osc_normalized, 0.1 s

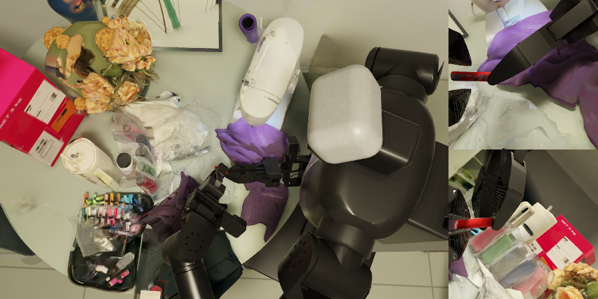R 287 58 149, 89 46 1, 36 -68 -63, 9. L 320 62 170, 13 -67 -73, 33 73 -60, 26. Camera 192 287 1258, 12 -26 -96, -90 -43 0

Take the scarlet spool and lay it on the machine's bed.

[0.000, 0.000, 0.000, 0.000, 0.000, 0.000, 1.00, 0.001, 0.004, 0.003, 0.000, 0.000, 0.000, 0.41]
